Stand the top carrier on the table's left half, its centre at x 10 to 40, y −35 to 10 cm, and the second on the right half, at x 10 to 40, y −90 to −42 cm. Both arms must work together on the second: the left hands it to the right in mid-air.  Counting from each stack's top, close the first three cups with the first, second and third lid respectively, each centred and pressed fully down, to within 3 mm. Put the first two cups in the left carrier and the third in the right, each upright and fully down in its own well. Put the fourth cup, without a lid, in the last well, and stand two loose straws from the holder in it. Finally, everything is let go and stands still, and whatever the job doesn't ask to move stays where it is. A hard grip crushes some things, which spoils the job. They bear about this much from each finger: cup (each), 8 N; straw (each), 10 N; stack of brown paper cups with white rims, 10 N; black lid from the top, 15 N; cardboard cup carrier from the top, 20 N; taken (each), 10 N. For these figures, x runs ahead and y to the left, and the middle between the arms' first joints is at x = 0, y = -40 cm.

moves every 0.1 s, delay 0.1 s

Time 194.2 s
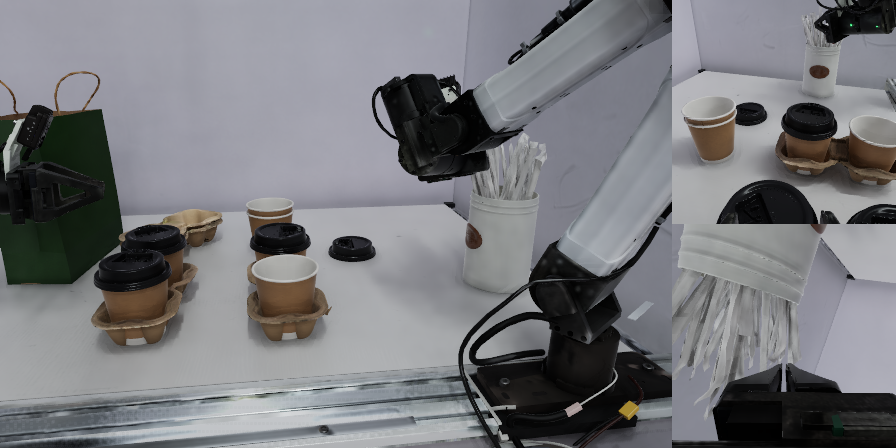C518 R554533436555515582418528550003 L419540409593507536536496407036

L537489532503499499500
L531489526503499499500
L530491526502499499500
L531494527501499499500
L537495530501500499500
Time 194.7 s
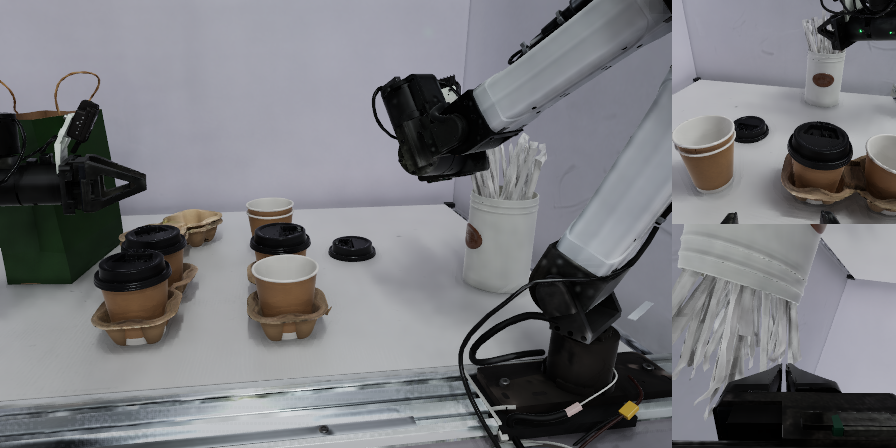C518 R554533436555515582418528550003 L431538418594506534534498406036

L532497524
L531497523499500500500
L532496525499500500500
L539495529
L533498522499500500500
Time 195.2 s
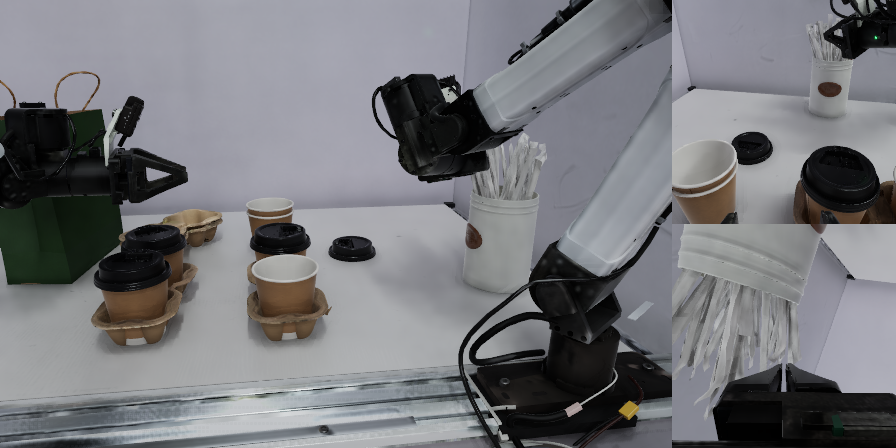C518 R554533436555515582418528550003 L444537427595505531531500405036

L532501522498500500500
L532500523498500500500
L539497528499501499500
L533498522
L534499521499501500500
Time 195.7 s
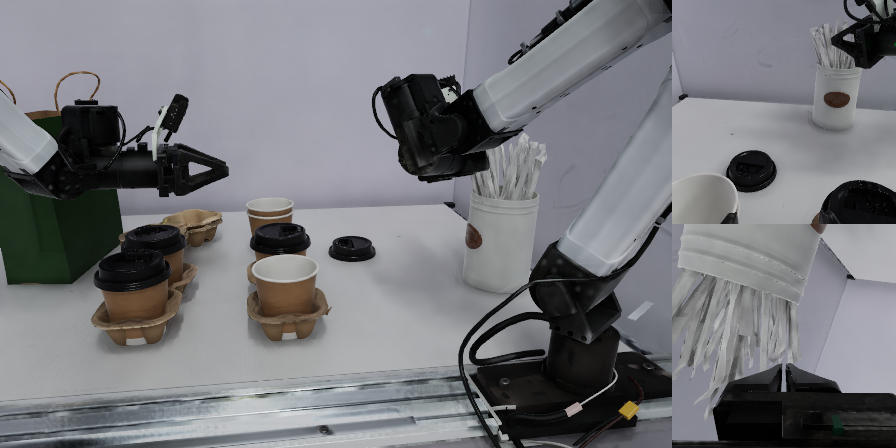C518 R554533436555515582418528550003 L457537435596505528528500404036

L534499522498501500500
L539497527499501500500
L533499521
L534502519498501501500
L535502520498501501500
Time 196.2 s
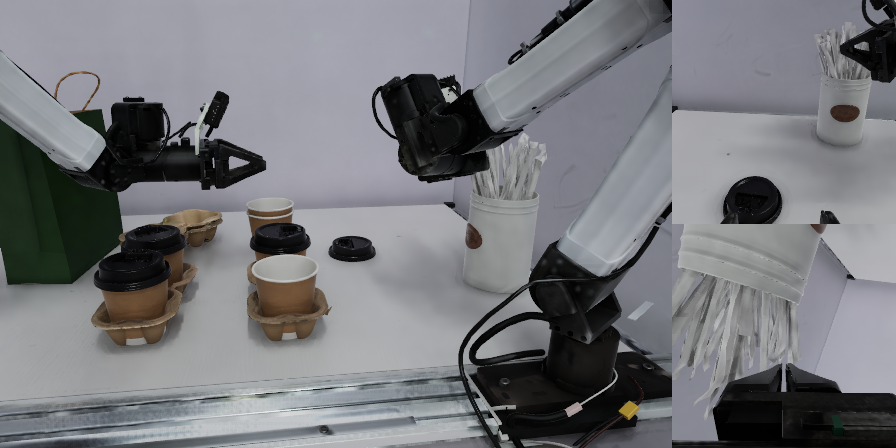C518 R554533436555515582418528550003 L470537443597505525525500403036

L539499525499501500500
L533501520
L529503516497501501500
L525503514497501501500
L523499514
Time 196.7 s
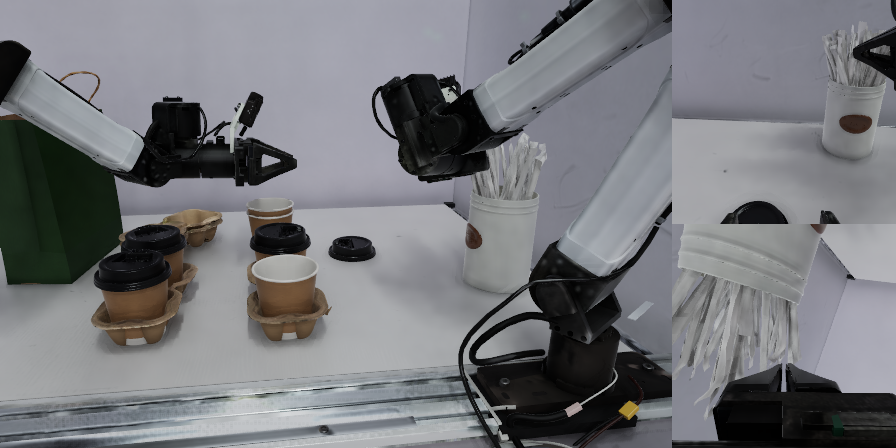C518 R554533437555515582418528550003 L482537450597505522522500402036

L520500511
L517502508
L516501507
L514501507499500500500
L513500506
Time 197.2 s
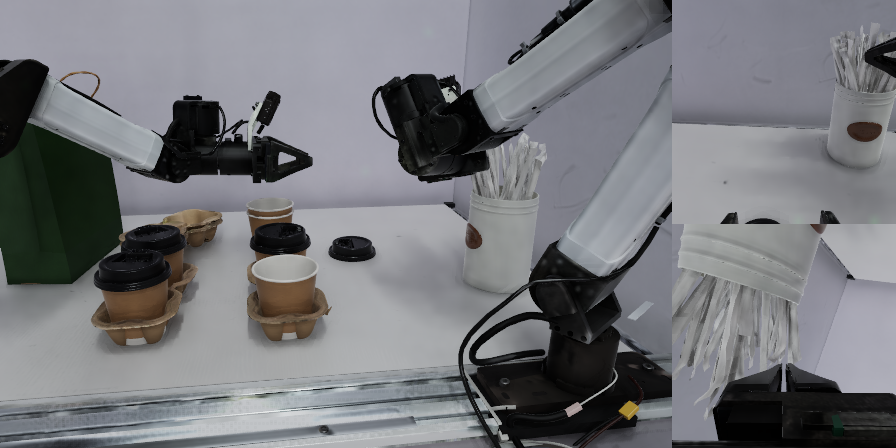C518 R554533437555515582418528550003 L488537454598505521521499402036

L512500506
L512499505
L511498504
L509499502
L506499501
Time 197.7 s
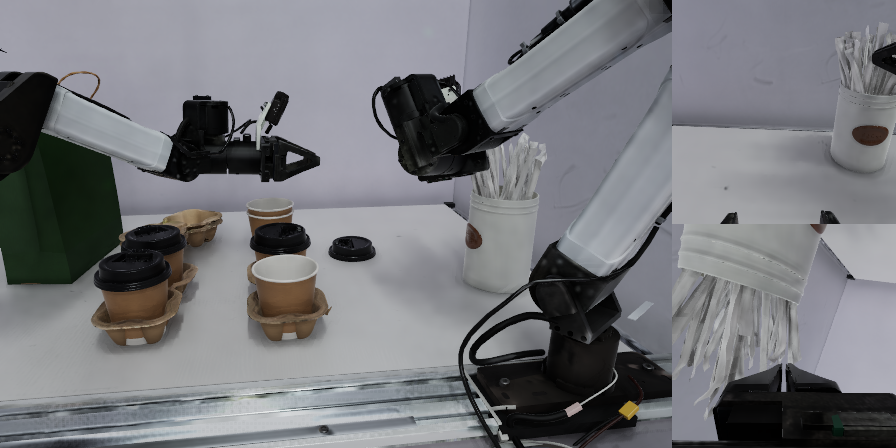C518 R554533437555515582418528550003 L491537457598506520520499402036

L505499501
L504498501
L505498501
L504498500
L503498500
